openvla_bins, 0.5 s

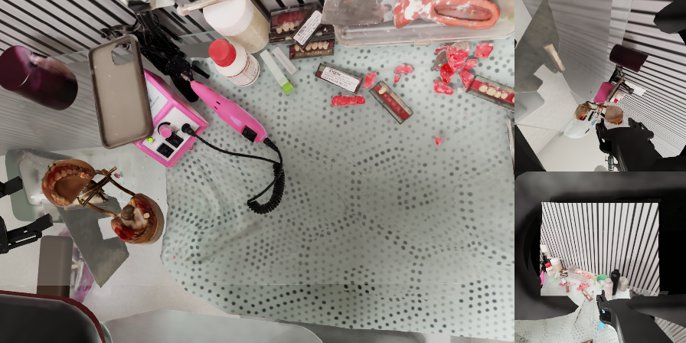R 374 -30 401, -6 -70 71, 89 -36 -27, 66. L -295 44 726, 89 -45 9, -28 -69 -67, 65. Camera 727, -32 -10 -94

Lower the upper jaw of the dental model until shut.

128 128 128 128 128 128 255 129 125 129 128 130 126 255
